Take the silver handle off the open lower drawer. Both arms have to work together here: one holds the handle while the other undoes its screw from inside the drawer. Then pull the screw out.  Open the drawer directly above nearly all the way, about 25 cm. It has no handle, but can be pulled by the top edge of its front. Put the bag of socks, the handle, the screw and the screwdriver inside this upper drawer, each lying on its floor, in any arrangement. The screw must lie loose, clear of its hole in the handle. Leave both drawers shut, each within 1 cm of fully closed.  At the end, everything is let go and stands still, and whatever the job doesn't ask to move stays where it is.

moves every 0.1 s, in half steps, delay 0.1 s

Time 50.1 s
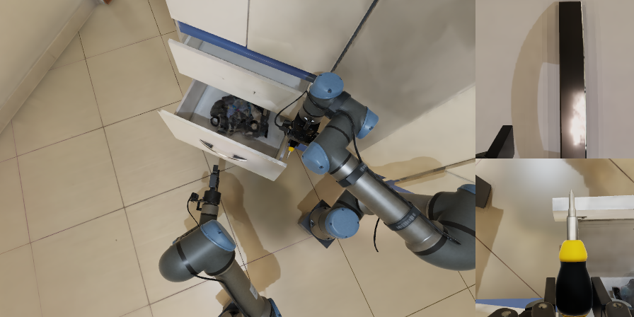C575 R549721326492598483410500543027 L473774318514500599500400500088

L503500518500500500477
L504500524500500500477
L503500520500500500493
L503500518
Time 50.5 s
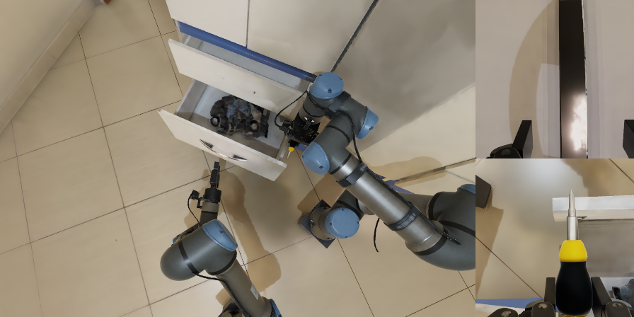C575 R549721326492598483410500543027 L473774321514500599500400500065

L501500516
L500500514
L500500512500500500476
L502500510500500500476
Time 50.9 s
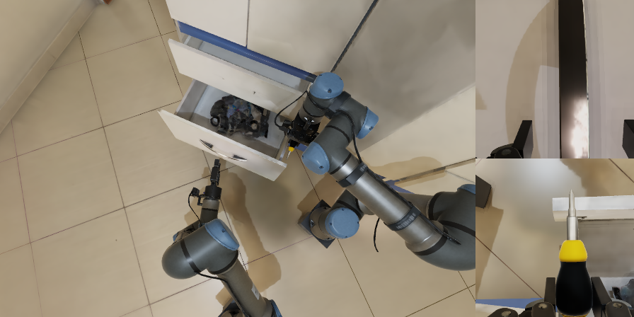C575 R549721326492598483410500543027 L474774324514500599500400500064

L502500510498500500477
L502500510498500500493
L502498510
L500496510
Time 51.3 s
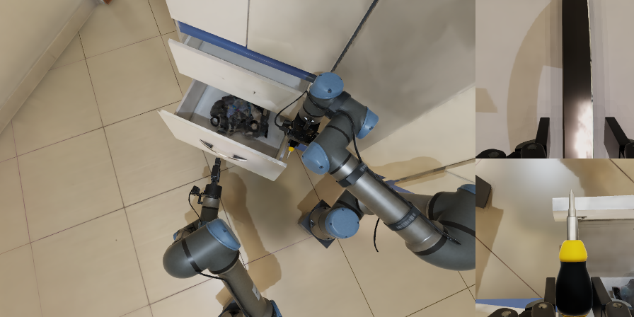C575 R549721326492598483410500543027 L474775326514501599500400501041

L499496508
L499498508
L501500506
L501498506
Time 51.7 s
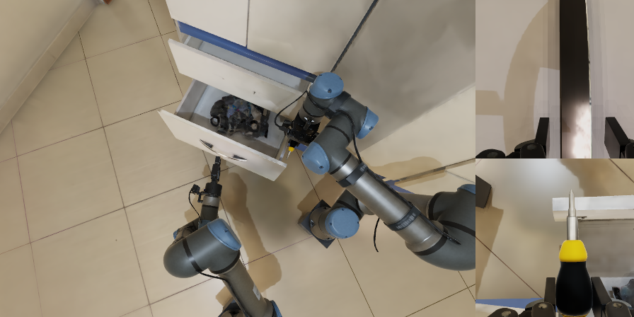C575 R549721326492598483410500543027 L474774327514501599500400501041

L501500506
L501500506
L501500506
L501500506
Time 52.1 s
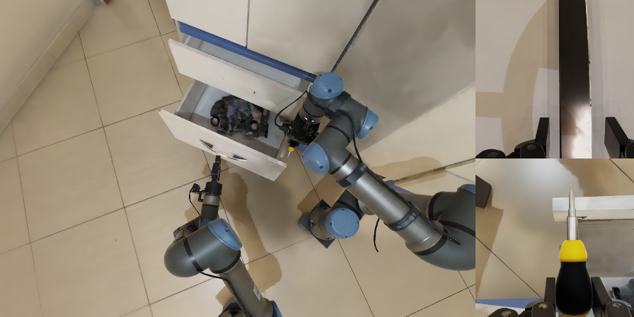C575 R549721326492598483410500543027 L474774328514500599500400500041

L499500508
L499500506
L499500506
L501500506
